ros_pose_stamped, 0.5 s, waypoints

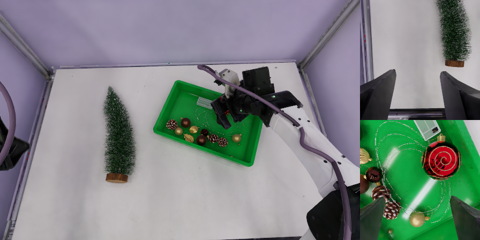R 465 -177 117, 46 34 -82, 59 -80 0, 84. L 296 349 358, 71 -1 -71, -3 -100 -1, 59. Camera 153 3 758, 41 -2 -91, -4 -100 0
right_pose: {position: {x: 0.4654, y: -0.1772, z: 0.1166}, orientation: {x: -0.906, y: -0.299, z: -0.284, w: 0.093}}
right_gripper: {position: 0.0838}
left_pose: {position: {x: 0.2961, y: 0.3489, z: 0.3579}, orientation: {x: 0.924, y: -0.013, z: 0.382, w: 0.002}}
left_gripper: {position: 0.0586}

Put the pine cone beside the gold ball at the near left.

right_pose: {position: {x: 0.4572, y: -0.0735, z: 0.1251}, orientation: {x: -0.821, y: -0.495, z: -0.241, w: 0.153}}
right_gripper: {position: 0.0839}
left_pose: {position: {x: 0.2961, y: 0.3489, z: 0.3578}, orientation: {x: 0.924, y: -0.013, z: 0.381, w: 0.002}}
left_gripper: {position: 0.0582}
